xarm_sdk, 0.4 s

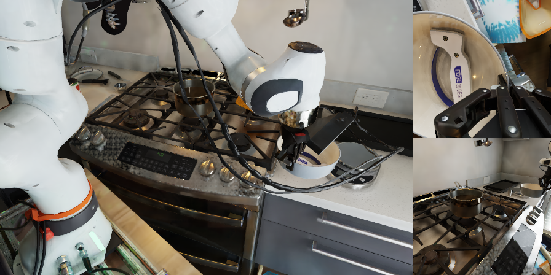R 490 -299 118, 12 -2 -99, -99 8 -12, 5. Camera -78 -522 640, 58 56 -60, 69 -73 -2
arm.set_servo_cartesian([490.1, -298.9, 117.9, -173.0, -0.6, -94.6])
arm.set_gripper_position(46)

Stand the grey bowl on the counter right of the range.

arm.set_servo_cartesian([497.0, -305.5, 114.0, -173.4, -0.1, -93.4])
arm.set_gripper_position(0)
